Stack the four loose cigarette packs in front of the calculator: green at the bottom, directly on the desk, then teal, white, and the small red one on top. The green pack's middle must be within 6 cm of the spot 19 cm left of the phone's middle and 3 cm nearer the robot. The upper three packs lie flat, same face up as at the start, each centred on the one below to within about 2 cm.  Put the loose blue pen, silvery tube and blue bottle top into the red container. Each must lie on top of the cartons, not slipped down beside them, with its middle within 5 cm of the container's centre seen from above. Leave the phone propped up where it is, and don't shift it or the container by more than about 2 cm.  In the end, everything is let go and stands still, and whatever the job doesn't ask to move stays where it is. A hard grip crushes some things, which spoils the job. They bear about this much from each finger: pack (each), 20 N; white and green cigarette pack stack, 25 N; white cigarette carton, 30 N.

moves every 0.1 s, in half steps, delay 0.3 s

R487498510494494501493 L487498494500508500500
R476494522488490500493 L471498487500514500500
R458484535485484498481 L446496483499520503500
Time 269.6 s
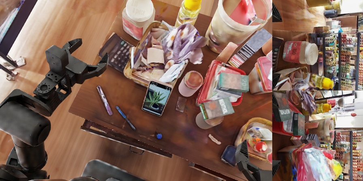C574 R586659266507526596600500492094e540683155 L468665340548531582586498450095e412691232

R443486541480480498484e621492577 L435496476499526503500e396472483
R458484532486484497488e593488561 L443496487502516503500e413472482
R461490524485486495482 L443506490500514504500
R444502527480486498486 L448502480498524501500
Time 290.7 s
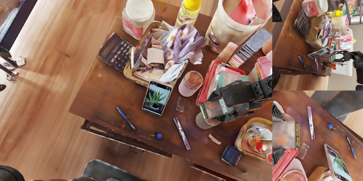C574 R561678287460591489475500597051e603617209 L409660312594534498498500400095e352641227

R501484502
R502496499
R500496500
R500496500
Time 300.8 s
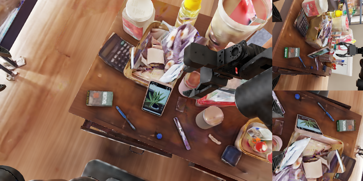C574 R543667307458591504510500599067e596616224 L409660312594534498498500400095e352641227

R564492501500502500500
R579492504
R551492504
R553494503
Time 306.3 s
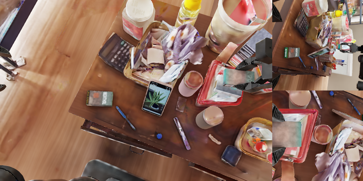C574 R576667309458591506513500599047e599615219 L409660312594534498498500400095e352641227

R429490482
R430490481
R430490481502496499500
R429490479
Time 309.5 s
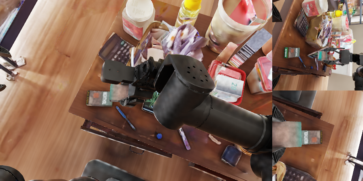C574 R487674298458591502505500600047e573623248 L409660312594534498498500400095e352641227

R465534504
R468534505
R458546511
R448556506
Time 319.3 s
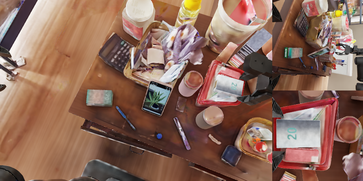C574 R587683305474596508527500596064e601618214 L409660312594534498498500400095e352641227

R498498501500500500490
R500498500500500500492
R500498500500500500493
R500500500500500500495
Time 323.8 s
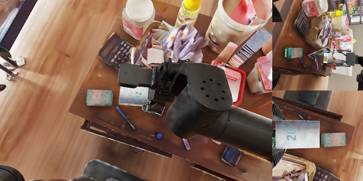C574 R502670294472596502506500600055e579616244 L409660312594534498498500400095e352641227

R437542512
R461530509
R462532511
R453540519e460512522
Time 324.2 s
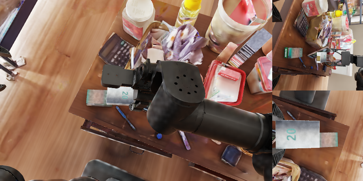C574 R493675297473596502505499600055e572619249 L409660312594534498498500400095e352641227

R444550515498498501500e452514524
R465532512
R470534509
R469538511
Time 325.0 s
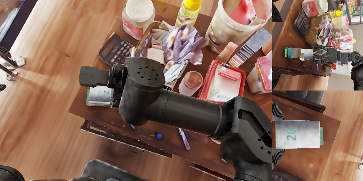C574 R478690302473596502504500600055e558626256 L409660312594534498498500400095e352641227

R490516503e492496502
R492516502e495494503
R498514504
R497512502
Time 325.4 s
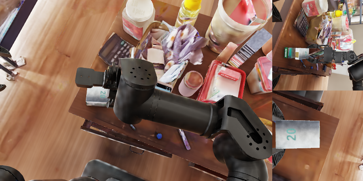C574 R475694302472596501504500600055e555628256 L409660312594534498498500400095e352641227

R494514501
R494514501
R495512503
R497508502500498500514
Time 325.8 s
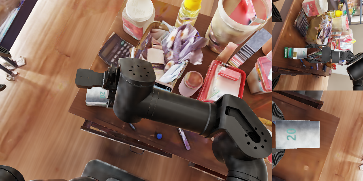C574 R475696302473596501504500600055e555628257 L409660312594534498498500400095e352641227

R497504502500498500512
R498502501500500500509
hold
hold
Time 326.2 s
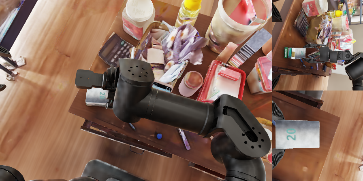C574 R475697303473596501503500600063e554629257 L409660312594534498498500400095e352641227

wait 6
R503480498
R508460498
R528430492
R550416486501502502500
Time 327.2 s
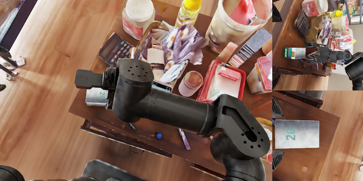C574 R475695303473596501503500600065e556626256 L409660312594534498498500400095e352641227

R568412485501504502495
R574418479501504502495
R582424486501506502491
R589430489501506502493
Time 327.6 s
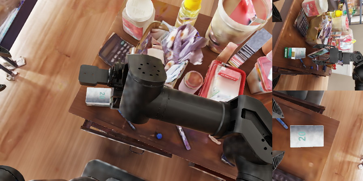C574 R485680300472596501505500600064e565619253 L409660312594534498498500400095e352641227

R581446498502504503491
R568460504502504503493e551462458
R566468505501506502500e542466461
R544480507
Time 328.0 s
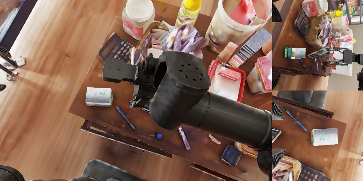C574 R502667298469595503509500600054e577611245 L409660312594534498498500400095e352641227

R543486509500504500495
R557484513499504503500
R574480523501508502500
R545488513
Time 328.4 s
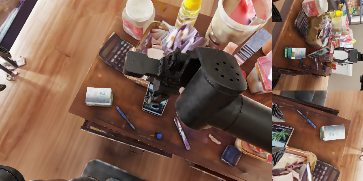C574 R510664299469595503511500599051e583607239 L409660312594534498498500400095e352641227

R545492513499504503500
R559492516499506503500
R575490525501510502500
R543492514
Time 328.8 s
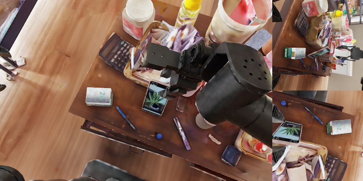C574 R520661302467594505514500599048e588606234 L409660312594534498498500400095e352641227

R546498514499508503495
R559502516500510504495
R576506522501514506495
R544506511499508503500e512518486
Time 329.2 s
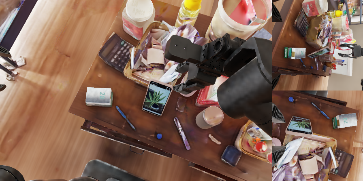C574 R531659306466594507519500598047e591606230 L409660312594534498498500400095e352641227

R544514507499508503500e512522486
R552522509501510506500
R569526510501514506500
R569518510500510504500
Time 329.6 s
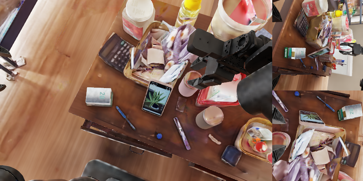C574 R544661310464593511527499596042e595610225 L409660312594534498498500400095e352641227

R572512511499506503500
R574512511499506503500
R547510504
R549508503498504501500
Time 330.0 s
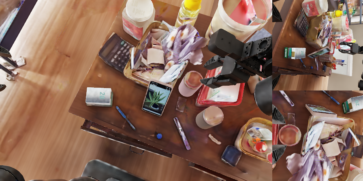C574 R556664312462592514532499595042e597612222 L409660312594534498498500400095e352641227

R561506508500502500500
R576508510501506502500
R547506504e502514496
R540514504e499518503
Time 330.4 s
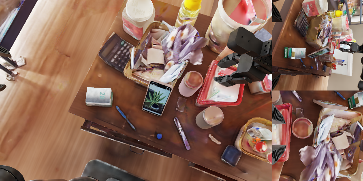C574 R567665314462591515534499594042e598614221 L409660312594534498498500400095e352641227

R535518507
R537520508498504501500
R527514507
R521512504
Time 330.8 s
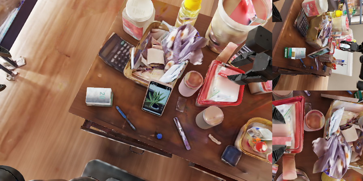C574 R578668316461591516536499593042e598616221 L409660312594534498498500400095e352641227

R511516503
R503518501
R498516501
R501514502
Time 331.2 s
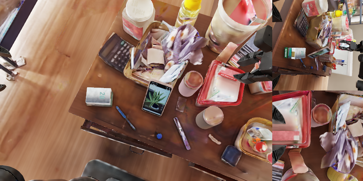C574 R581670317461591516538500593042e597617222 L409660312594534498498500400095e352641227

R501514502
R501514502
R498512501
R500508500
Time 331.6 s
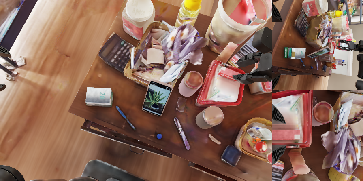C574 R581673318461591516537500593042e597618222 L409660312594534498498500400095e352641227

hold
hold
hold
hold
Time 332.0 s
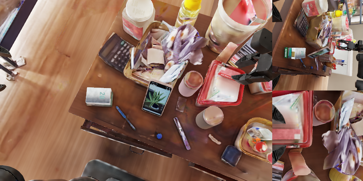C574 R581674318461591516537500593042e597619223 L409660312594534498498500400095e352641227

R494514501
R489526504
R486532504
R486528504
R491516501501500502495
R495506499501500502495
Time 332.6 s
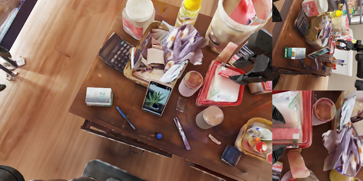C574 R580679319461591516537500593042e596620223 L409660312594534498498500400095e352641227

R499498498500500500490
R500496500500500500490
R500496500500500500490
R502496499500500500490
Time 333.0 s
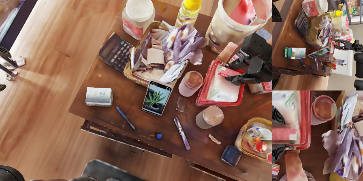C574 R579681319461591516537500593037e596621223 L409660312594534498498500400095e352641227

R502498499500500500490
R500498500500500500490
R500498500500500500490
R500500500500500500492
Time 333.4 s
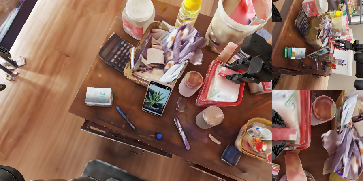C574 R579681319461591516537500593024e596621223 L409660312594534498498500400095e352641227

R500500500500500500494
hold
hold
hold
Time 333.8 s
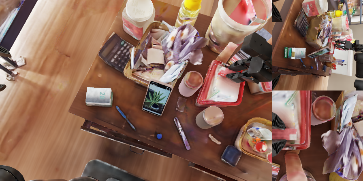C574 R579681319461591516537500593018e596621223 L409660312594534498498500400095e352641227

R500484500500500500505
R500470500
R501454502
R501446502
R501464502
R499486503
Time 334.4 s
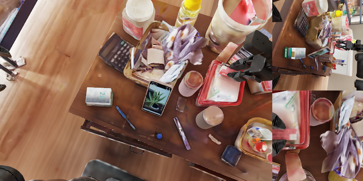C574 R579676319461591515537500593018e596619223 L409660312594534498498500400095e352641227

hold
hold
R478496490
R458492481498496501500
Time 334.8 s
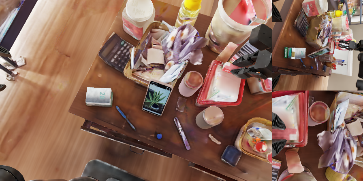C574 R579671319461591516537499593018e597617223 L409660312594534498498500400095e352641227

R441484475501492502500
R437482473503492501500
R434482472502492499500
R459488482
R460488484500496500500
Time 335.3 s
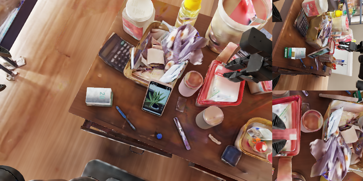C574 R569669314460591515534500594018e598616221 L409660312594534498498500400095e352641227

R449486477500496500500
R432480473502492499500
R455486480
R455486480501494502500e498508501
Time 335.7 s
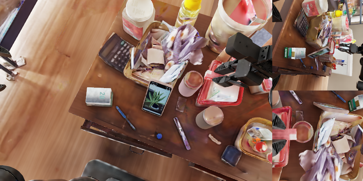C574 R557666309460591512531500595018e599615219 L409660312594534498498500400095e352641227

R446484476501494502500e498508504
R431484471500492500500
R451488480
R452488482502494499500
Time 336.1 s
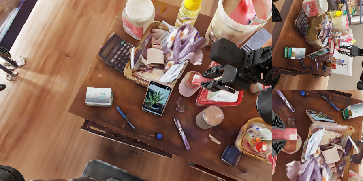C574 R547663304459591511527500596018e598615219 L409660312594534498498500400095e352641227

R443488478502494499500
R427486471501492502500
R452488482
R451500488500494500500
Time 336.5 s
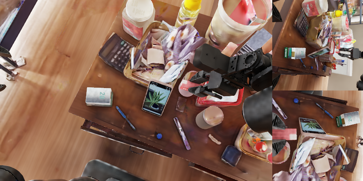C574 R536661299459591510524500597018e597615221 L409660312594534498498500400095e352641227

R437512489500492500500
R424516482500488500500
R451512488500494500500
R453518496500494500500e480524528
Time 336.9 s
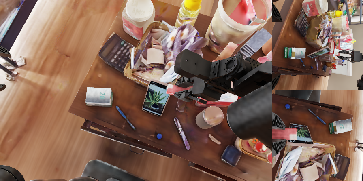C574 R526661297459591509520500598018e595615225 L409660312594534498498500400095e352641227

R444530501500492500500e474532534
R430538495498488501500
R453526500500494500500
R454524502500496500500
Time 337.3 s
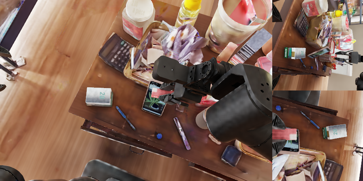C574 R515664295459591507515500599018e591618231 L409660312594534498498500400095e352641227

R443528506500494500500
R431532506498492501500
R455524506
R454520509
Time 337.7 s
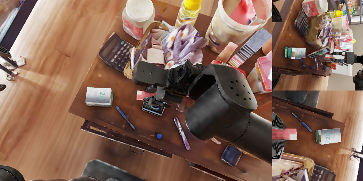C574 R504670296458591505510499599018e585622238 L409660312594534498498500400095e352641227

R443522513500498500500
R429526510
R454520509500498500500
R453518507
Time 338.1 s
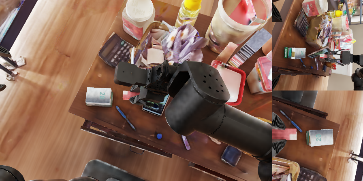C574 R491674298458591503508500600018e577626245 L409660312594534498498500400095e352641227

R441520514500498500500
R427524511e442502532
R453516512500498500500e463496520
R461518509
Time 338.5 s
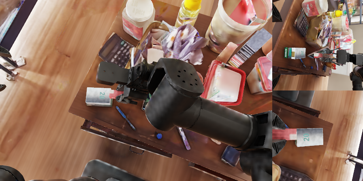C574 R481677299458591503506500600018e569628250 L409660312594534498498500400095e352641227

R461526512500498500500
R459530506
R469524507
R473518505
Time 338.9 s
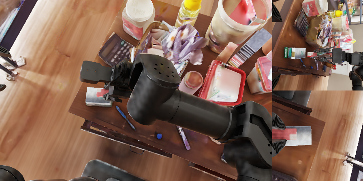C574 R472682301458591502505500600018e561629254 L409660312594534498498500400095e352641227

R481512504
R488514503e493492504
R492516502e498492504
R495514503
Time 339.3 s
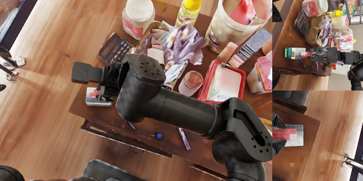C574 R467686302458591502504500600018e556630256 L409660312594534498498500400095e352641227

R494512501
R493514500
R494514501
R494512501500498500500
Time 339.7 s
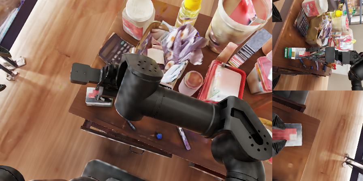C574 R466688303458591502505500600018e555630256 L409660312594534498498500400095e352641227

R494508501500498500516
R496504500500498500516
R497502499500500500512
R498502501500500500505
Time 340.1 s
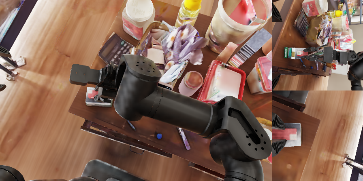C574 R465690303458591501504500600024e555631256 L409660312594534498498500400095e352641227

hold
hold
hold
hold
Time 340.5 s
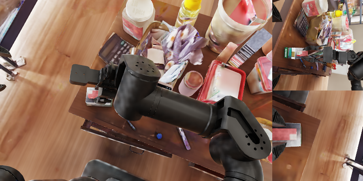C574 R465690303458591501504500600032e555631256 L409660312594534498498500400095e352641227

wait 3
R502480496500502500500
R506458494500504500500
R516452488501516497500
R531458481501526495500
R535476469500530496500
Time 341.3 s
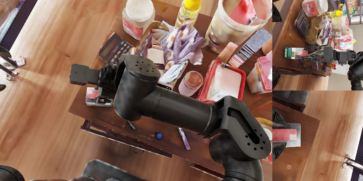C574 R465687302458591501505501600032e555631256 L409660312594534498498500400095e352641227

R538490466500534496500e522468498
R545500471499536494495
R554502470498542492495e535460493
R555512467497548490492e542456489
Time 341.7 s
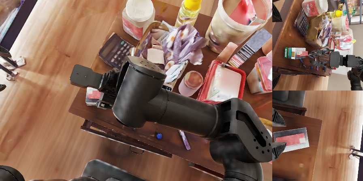C574 R472683296463592510526500596032e557628256 L409660312594534498498500400095e352641227

R553518468496552489494e547446486
R562536467495556487500e553458480
R571552467492556486500e555480474
R548542476494530490500
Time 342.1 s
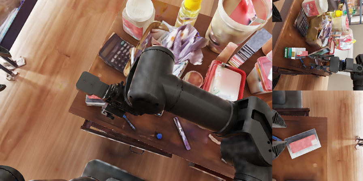C574 R476684291467593515544501590025e562624254 L409660312594534498498500400095e352641227

R529532478497514495500
R525528480499516498500
R528534476496516498500
R520528479496512498500
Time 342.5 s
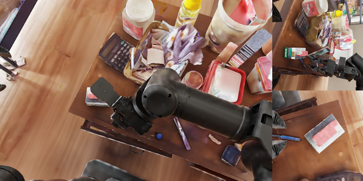C574 R485692287478596520567500575024e569622251 L409660312594534498498500400095e352641227

R516520484499508498500
R512516486499506498500
R512512488497506499500
R510510489
